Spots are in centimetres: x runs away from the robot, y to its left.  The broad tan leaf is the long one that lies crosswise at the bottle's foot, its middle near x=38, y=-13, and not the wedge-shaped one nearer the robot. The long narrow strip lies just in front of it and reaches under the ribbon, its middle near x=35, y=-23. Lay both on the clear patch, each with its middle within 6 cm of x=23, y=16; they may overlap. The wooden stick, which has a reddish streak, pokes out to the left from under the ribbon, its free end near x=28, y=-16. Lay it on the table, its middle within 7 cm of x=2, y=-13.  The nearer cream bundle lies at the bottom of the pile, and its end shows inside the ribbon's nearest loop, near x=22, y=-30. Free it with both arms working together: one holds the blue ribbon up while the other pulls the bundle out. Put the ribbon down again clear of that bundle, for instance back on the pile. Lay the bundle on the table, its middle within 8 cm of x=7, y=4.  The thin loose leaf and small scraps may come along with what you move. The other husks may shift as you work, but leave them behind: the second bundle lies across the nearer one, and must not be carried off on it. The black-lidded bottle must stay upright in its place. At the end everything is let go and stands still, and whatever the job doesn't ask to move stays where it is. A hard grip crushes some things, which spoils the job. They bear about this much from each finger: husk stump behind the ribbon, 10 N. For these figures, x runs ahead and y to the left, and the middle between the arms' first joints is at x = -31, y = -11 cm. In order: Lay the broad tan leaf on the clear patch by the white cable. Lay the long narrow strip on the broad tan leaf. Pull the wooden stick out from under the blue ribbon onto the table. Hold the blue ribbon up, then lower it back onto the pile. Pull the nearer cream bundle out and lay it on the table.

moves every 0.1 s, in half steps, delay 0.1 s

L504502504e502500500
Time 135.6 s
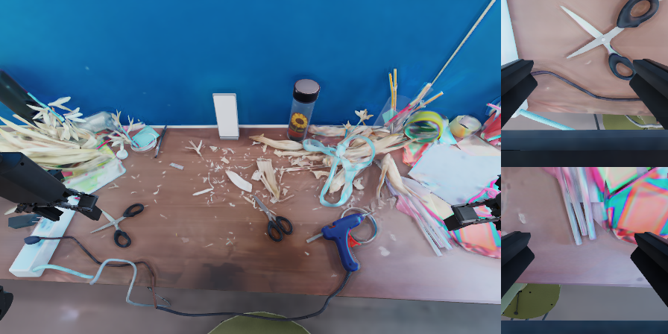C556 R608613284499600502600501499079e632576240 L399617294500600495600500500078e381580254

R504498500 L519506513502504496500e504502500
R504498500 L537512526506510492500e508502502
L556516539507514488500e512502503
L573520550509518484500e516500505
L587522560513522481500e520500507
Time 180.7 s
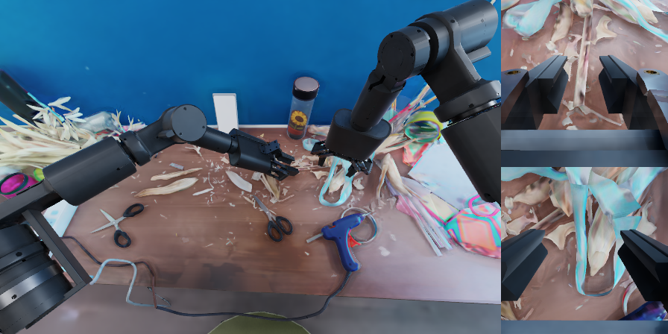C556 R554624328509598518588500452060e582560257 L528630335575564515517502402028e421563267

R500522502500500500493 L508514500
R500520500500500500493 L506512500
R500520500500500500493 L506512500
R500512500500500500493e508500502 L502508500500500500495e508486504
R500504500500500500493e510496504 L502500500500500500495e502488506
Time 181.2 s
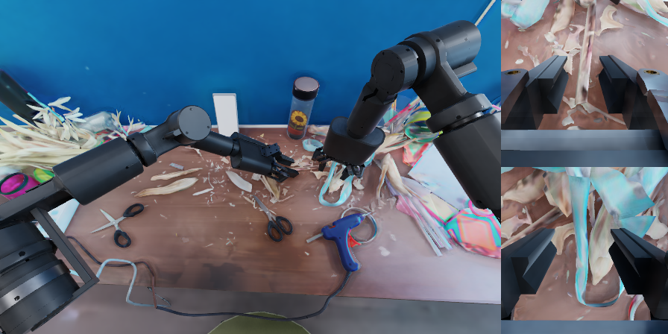C556 R554629328509598518588501452047e583562256 L529634336575564515517502402028e424562267

R500502500500498500493 L500500500500500500493
R500500500500500500493 L498500500500500500493
R500500500500500500493 L500500500500500500495
R500500500500500500493 L500500500500500500493
R500500500500500500493 L500500500500500500493
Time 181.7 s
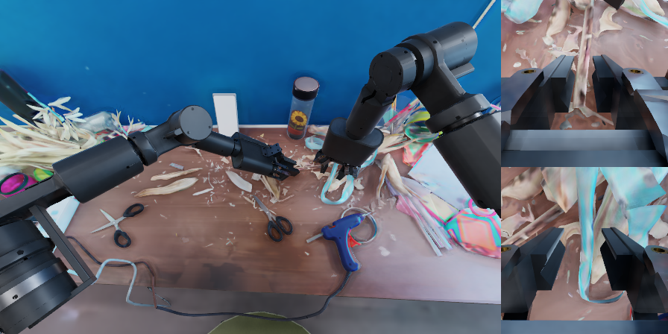C556 R553629328509598518588501452032e583562257 L529634336575564515517502402016e424561267

R500500500500500500495 L500502500500500500495
R500500500500500500493 L500500500500500500495
R500500500500500500493 L500498500500500500495
R500500500500500500495 L500500500500500500495
R500500500500500500493 L500500500500500500507
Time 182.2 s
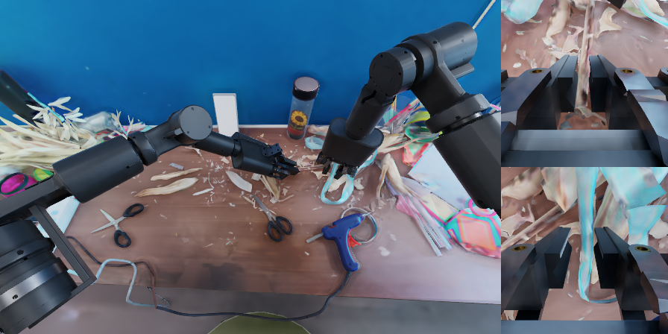C556 R553629328509598518588501452019e583562257 L529633336576564515517502402010e424561267

R500500500500500500493
R500500500500500500495
R500500500500500500495
R500500500500500500495
R500500500500500500495
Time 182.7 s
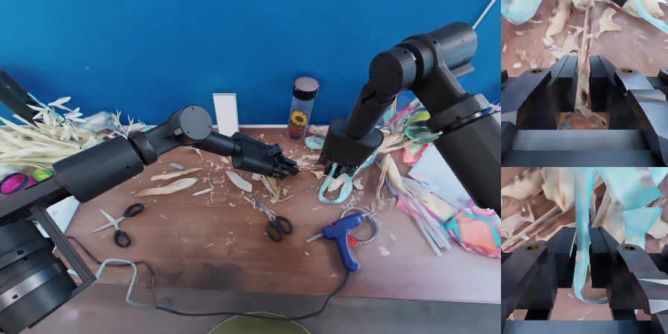C556 R553629328509598518588501452011e583562257 L529633336576564515517502402010e424561267

R500500500500500500495
R500500500500500500495
R500500500500500500495
R500500500500500500507
hold
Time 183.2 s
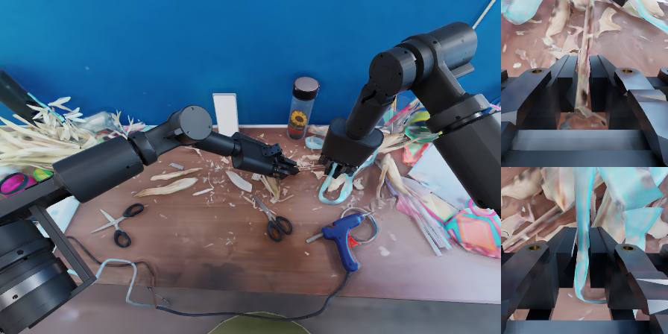C556 R553629328509598518588501452010e583562257 L529633336576564515517502402010e424561267

hold
hold
R502488500 L496498500
R502476502 L492494498
R502474502 L490494498
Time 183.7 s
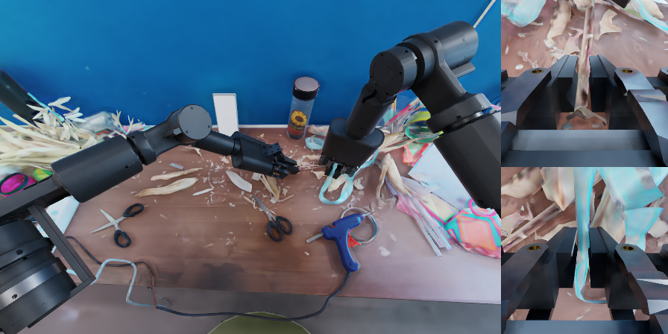C556 R554628328509598517588500452010e584561257 L529632336576564515517502402010e423561267

R504474502 L490496498
R504472500 L490494500
R504470500 L490496500
R502472502 L492496500
R502480502 L494498498
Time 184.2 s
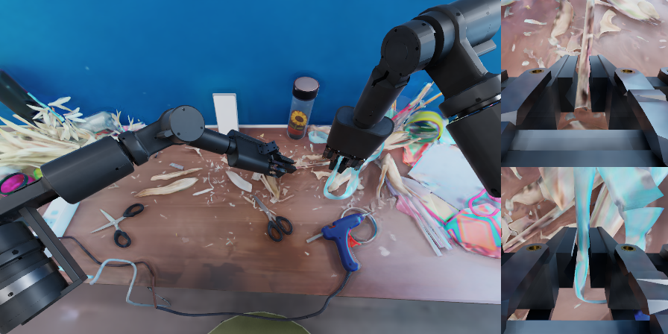C556 R555621328510598518588500453010e584558258 L527631336576564515517502402010e419563268

R504480502 L494496500
R506476502 L494496500
R506472502 L494494498
R506472502 L492494498
R504480502 L494498500
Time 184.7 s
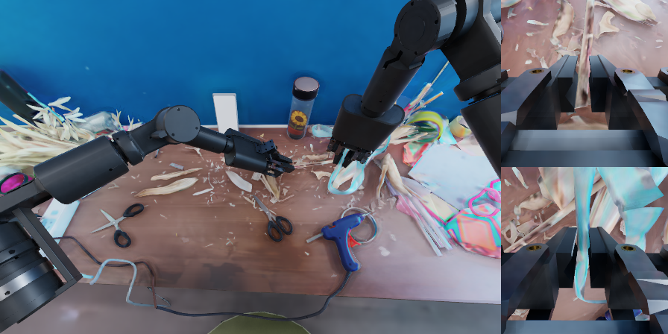C556 R556615329510598517588500453010e585555260 L525629335576564515517502402010e417563268

R506480502 L494494500
R508476502 L494488498
R508474504 L492488500
R508476504 L492488500
R506480502 L494490500
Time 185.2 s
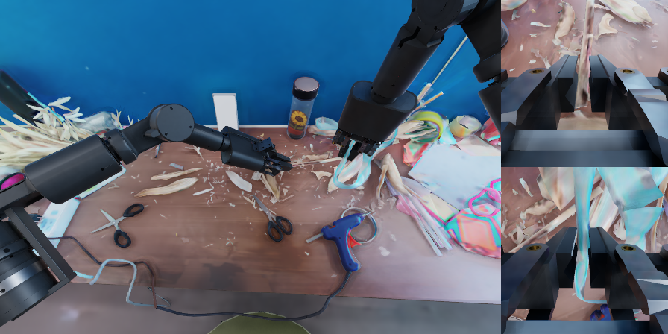C556 R558609329510598518588500453010e585552261 L524627335576564515517502402010e414563268

R512466503 L490478498
R518450505 L486466499
R516454505 L484466501
R512464503 L486468501
R506482502 L490482500
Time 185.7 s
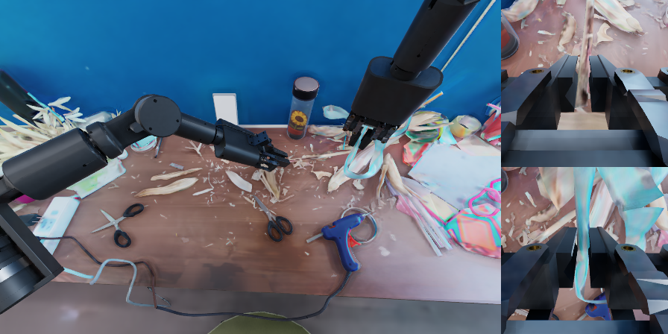C556 R561599330510598518588500453010e587546263 L521620335576564514517502402010e409563269

R502494502 L496496500
hold
hold
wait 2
L498500496e498502500
L491504488500502500500e486508497
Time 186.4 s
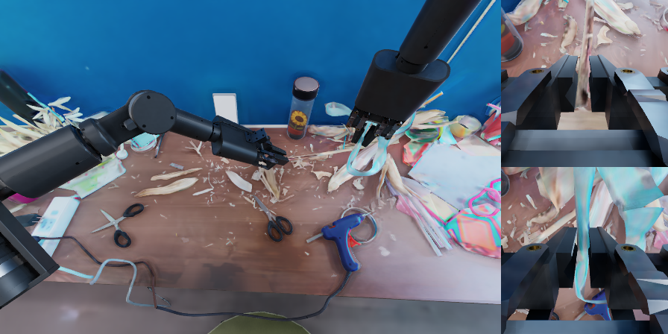C556 R562598331510598518588500453010e587545263 L520619335576564515517502402010e407562269

L481508477500504500500e472514493
L472510461498506500500e455522488
L463514446498506500500e441528483
L458518428498508500500e429532477
L454522412496510500500e425532472
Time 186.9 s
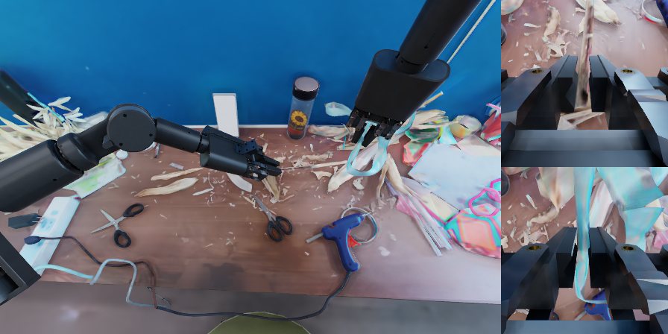C556 R562598331510598518588500453010e587545263 L514620325577564511513501401010e396567267

L451520396494512500500e422528468
L448518382492514500500e420524464
L450516374492514500500e422518462
L452512372492514502500e426514462
L454506376490514502500e434510463
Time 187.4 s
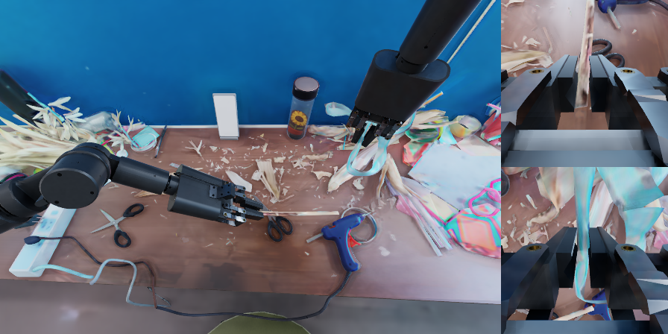C556 R562598331510598518588500453010e587545263 L501624295577564498501495400010e377573258

L458502386490512500500e442506465
L465498402492510500500e450502470
L474496425494508500500e465500478
L484498457e479500487
L493500484e492500494
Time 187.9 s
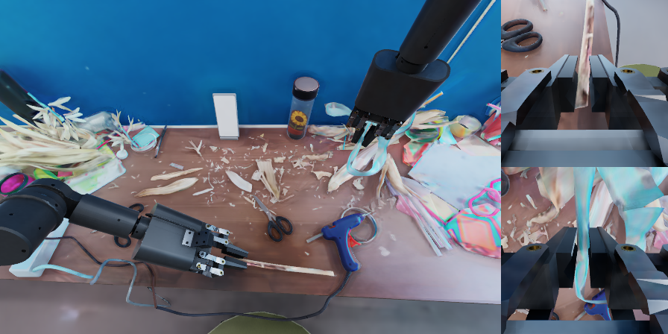C556 R562598331510598518588500453010e587545263 L493624270576564486492488401010e364575251

hold
hold
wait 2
L500510498
L500522498
L500526498e517540475
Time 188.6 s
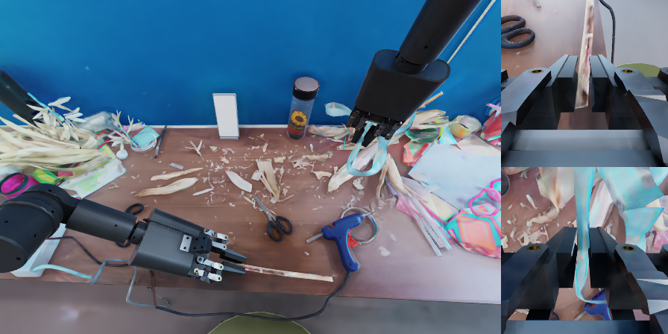C556 R562598331510598518588500453010e587545263 L492625269576564486491488401010e363576250

L500524500e520548469
L502524496
L500522498
L500518500
L500516500e519528479
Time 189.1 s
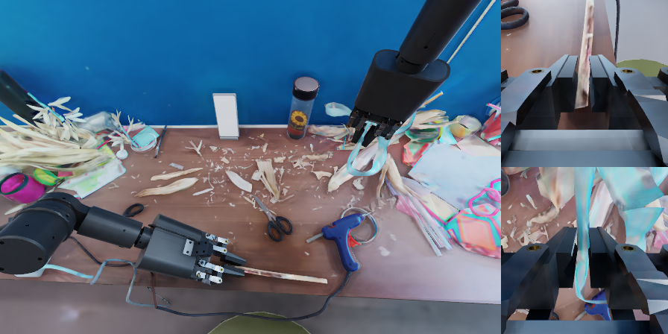C556 R562598331510598518588500453010e587545263 L491632269575564486492488401010e366582245

L502508500498500500519e517526481
L502504498498500500519
L500500500500500500515
hold
hold
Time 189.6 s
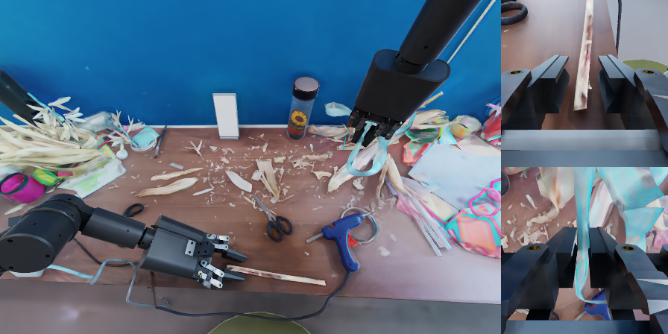C556 R562598331510598518588500453010e587545263 L492633269576564485492487401026e368586243

hold
hold
L502482502
L502464502
L519452519502492498508
L534448538504484496508e528512503
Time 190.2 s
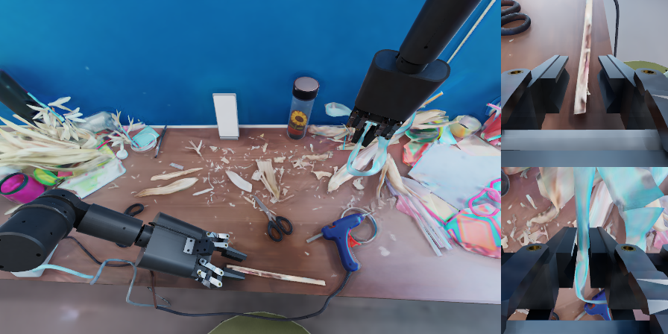C556 R562598331510598518588500453010e587545263 L492629269576564486493487401027e369585244

L542444546504482494514e538518502
L546446548504480494510
L546448546504482494514
L542450544504482494509
L532460534504486496509
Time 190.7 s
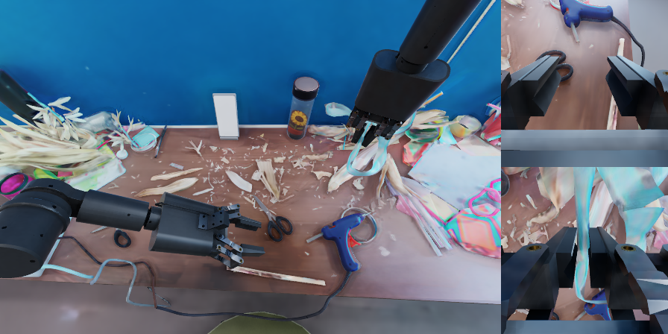C556 R562598331510598518588500453010e587545263 L502616280579561500508489401042e376587246

L525470525504490498506
L513486513e522508499
L504496502e512508495
hold
hold
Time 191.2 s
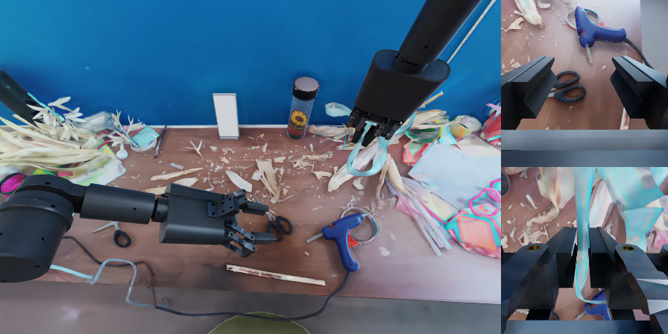C556 R562598331510598518588500453010e587545263 L508610286580559508516491402050e383589247

hold
L506502510500498498500e506502500
L524508535502492496500e524510497
L545514566504482492500e550520492
L564518587504474490500e571528482
L575526596505470490500e591530477
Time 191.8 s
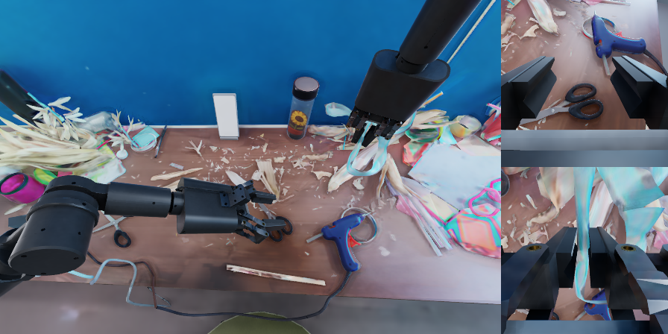C556 R562598331510598518588500453010e587545263 L513611293581556514522492403050e388591246

L583530594507470490500e603528469
L586534580508474492500e608524465
L587532560508478492500e608514461
L586526540508482494500e602508459
L583520520508486496500e594500461
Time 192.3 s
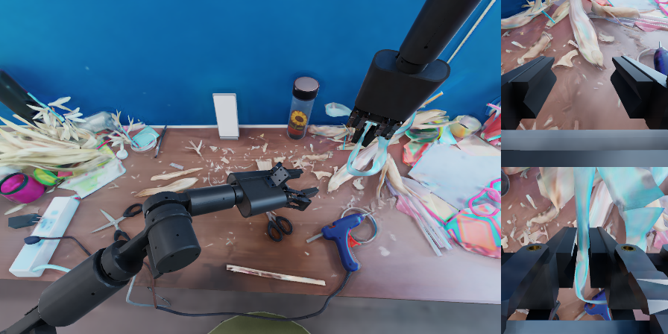C556 R562598331510598518588500453010e587545263 L536621317579547540547496412050e416597237

L574514506508490496500e578494466
L558508497506496498500e559494475
L536502494e535494486
L516498497e514498495
hold
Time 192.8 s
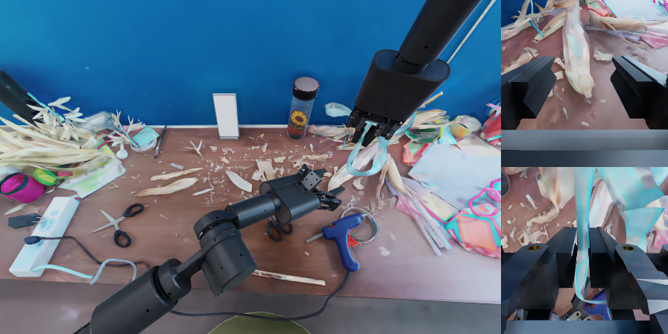C556 R562598331510598518588500453010e587545263 L551623318577543546552498415050e432596230

hold
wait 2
L506508506500498500500
L511516511
L515516513500498502500
L515516515e498482532
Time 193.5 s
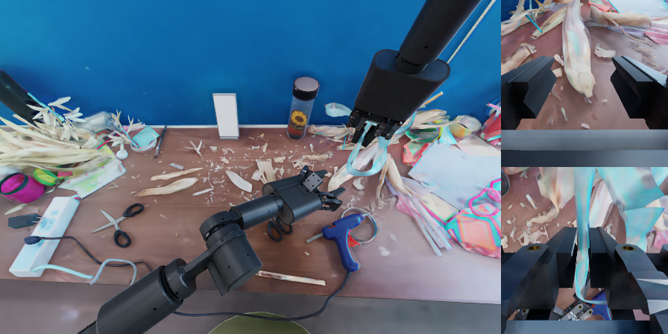C556 R562598331510598518588500453010e587545263 L552626320576544547553498415050e434595231

L515516513502498504500
L513516513
L513516513500498504500
L515514515
L515514513
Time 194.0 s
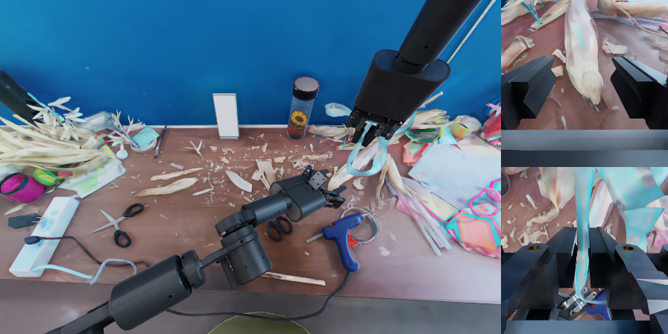C556 R562598331510598518588500453010e587545263 L556631323574546549555499417050e435591238

L513512511
L513512511
L513512511
L506506508500500502495
L500502502500500502495
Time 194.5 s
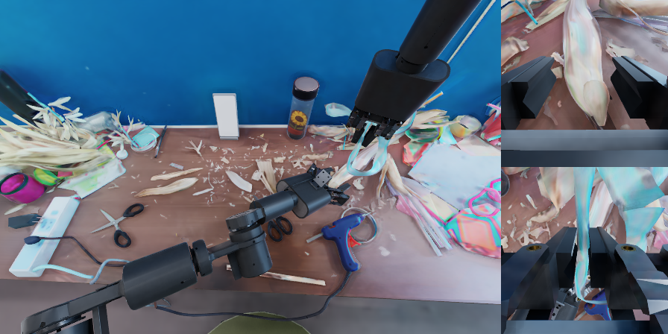C556 R562598331510598518588500453010e587545263 L559633326574546549555500417050e436585244

L500500500500500500495
L500502500500500500493
L500500500500500500493
L500500500500500500493
L500502500500500500493
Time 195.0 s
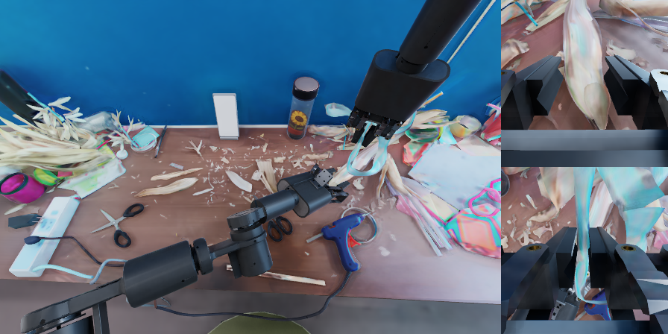C556 R562598331510598518588500453010e587545263 L560633326574546549555500417038e436584245

L500500500500500500493
L500500500500500500493
L500500500500500500493
L500500500500500500495
L500500500500500500495
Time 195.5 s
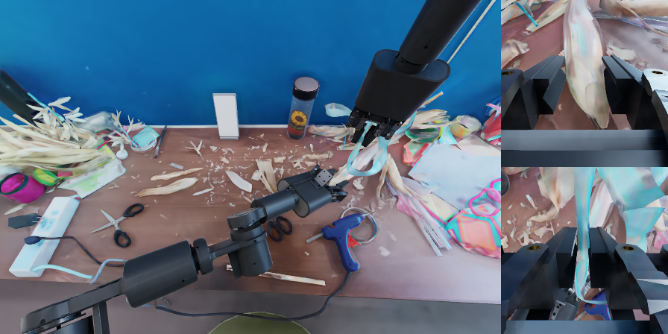C556 R562598331510598518588500453010e587545263 L560633326574546549555500417032e436584245

L500500500500500500507
hold
L492498492
L483496487
L477500483
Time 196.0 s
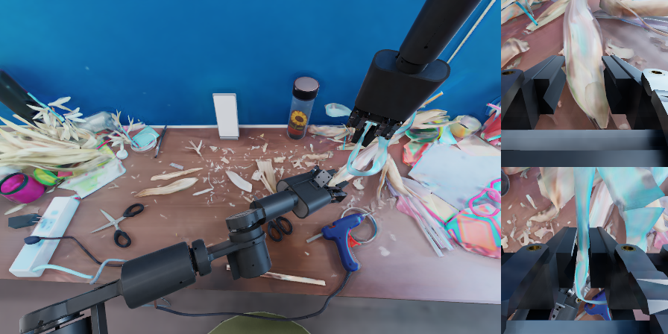C556 R562598331510598518588500453010e587545263 L559633325574546549555500417032e435585245

L477500483
L477500481
L479500481e481528475
L477502481e483528471
L483502485
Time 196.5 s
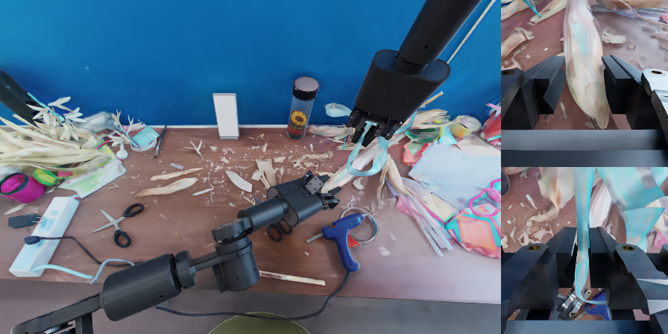C556 R562598331510598518588500453010e587545263 L553632321574546549555501417032e428591242

L481500487
L479498483
L477502481
L479502483e487520473
L479500483e489522471
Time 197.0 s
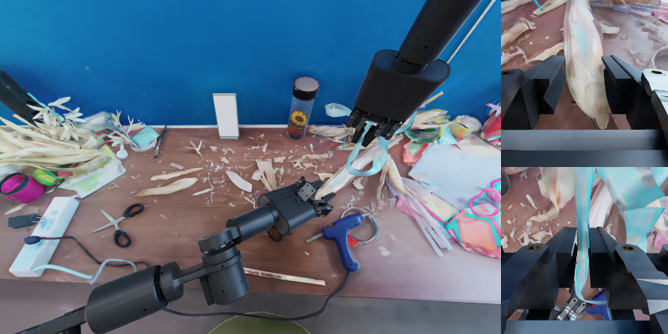C556 R562598331510598518588500453010e587545263 L548633316574546549555500417032e422596238

L479500481
L479498481
L479500483
L481500483
L479500483e490518468
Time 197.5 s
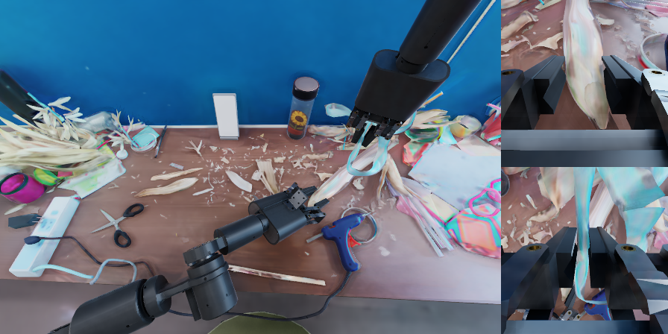C556 R562598331510598518588500453010e587545263 L542632312574546549555499417032e418600233

L477500483e490518464
L479500483
L481498483
L479500481
L477500481
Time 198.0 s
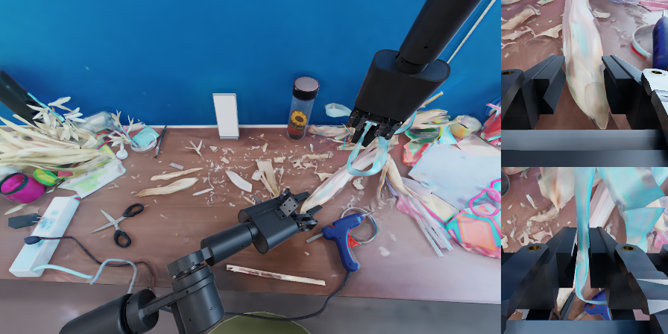C556 R562598331510598518588500453010e587545263 L537632307574546549555499417032e414603227

L479500483e490514468
L479500483e494514466
L479500481
L479498483
L479498485
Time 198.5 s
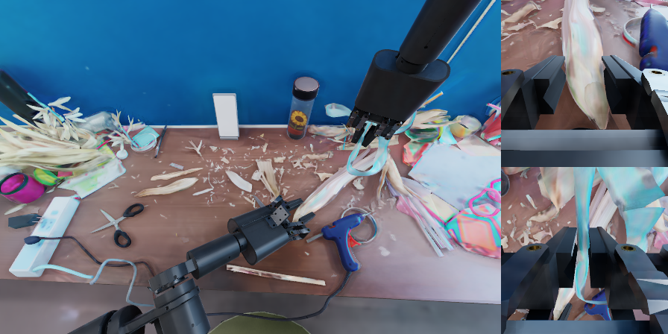C556 R562598331510598518588500453010e587545263 L531631303574546549555499417032e410606221

L467484482500504500500
L455472476500508500500e456504492
L449462479500512500500e448500501
L449458481500514500500
L455462486500512500500
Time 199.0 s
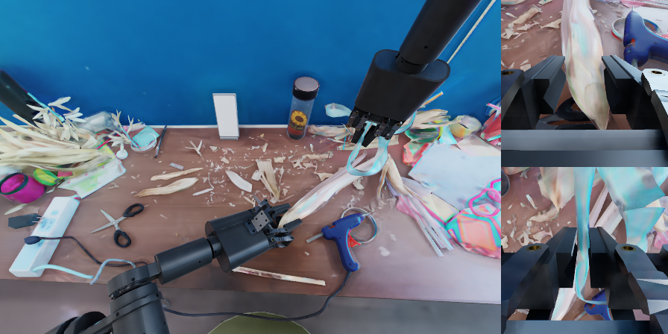C556 R562598331510598518588500453010e587545263 L521625297577546544549499413032e400607220

L463466490500508500500
L480482495e482496503
L494496500e500502494
hold
hold
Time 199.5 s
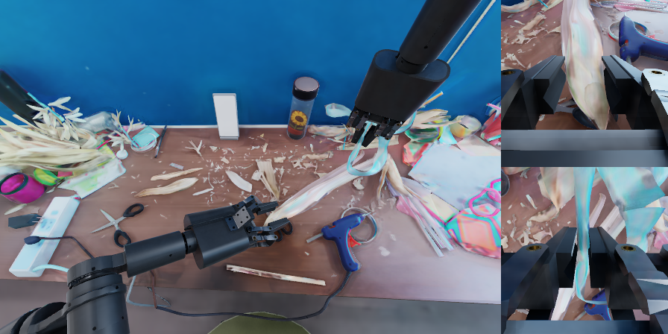C556 R562598331510598518588500453010e587545263 L514620296579546540545500411032e390604224

hold
L488500499502506500500
L476500499500508500500
L470500501500508500500
L482498501500506500500
L480500501500506500500e482494503
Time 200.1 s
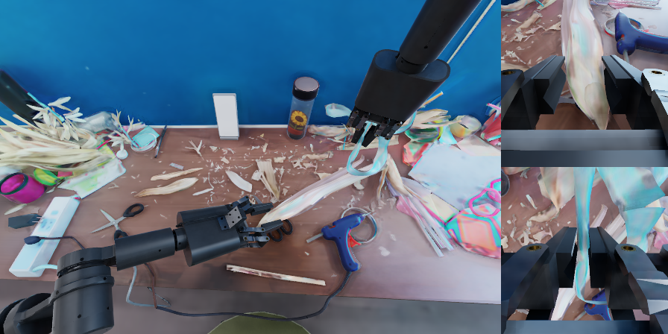C556 R562598331510598518588500453010e587545263 L510621295581546536541499409032e384602227

L476500501500508500500e472490505
L472498501500508500500
L476500501500506500500
L476500501500506500500
L474500499500508500500
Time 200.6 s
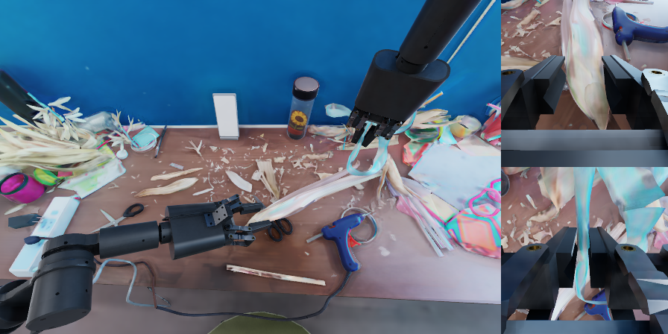C556 R562598331510598518588500453010e587545263 L505620295583546530534499406032e376598230

L472500501500508500500
L478498501500508500500
L476500501500508500500
L474500501500508500500e474480507
L472500501500508500500e476482505
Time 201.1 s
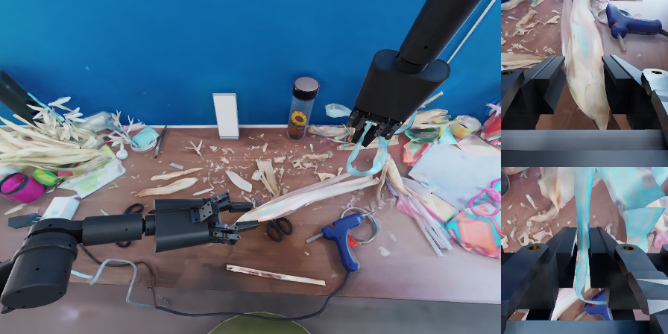C556 R562598331510598518588500453010e587545263 L498620295586546524527500404032e366590235

L478500499
L476500499498506500500
L474500499500508500500
L470500503500508500500
L476500501500506500500
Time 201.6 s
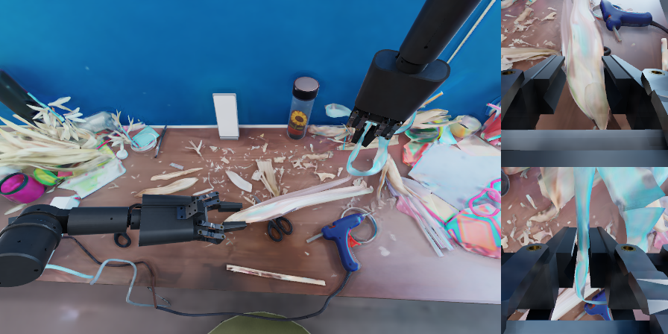C556 R562598331510598518588500453010e587545263 L491620294587546518520500402032e359584237

L476498501498506500500e488488503
L474498501500508500500e488488503
L474498501498508500500
L478500501498506500500
R498508498 L478500501500506500500
